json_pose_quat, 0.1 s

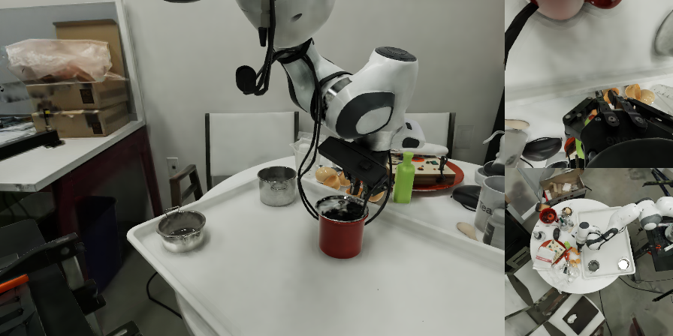R 786 2 28, 21 26 -94, 5 96 28, 19. Camera 158 -363 403, 59 70 -39, 75 -66 -6
{"arm": {"position": [0.786, 0.002, 0.028], "rotation": [0.100, 0.038, 0.985, 0.136], "gripper": 0.019}}

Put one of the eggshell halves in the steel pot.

{"arm": {"position": [0.792, 0.001, 0.023], "rotation": [0.106, 0.042, 0.984, 0.136]}}
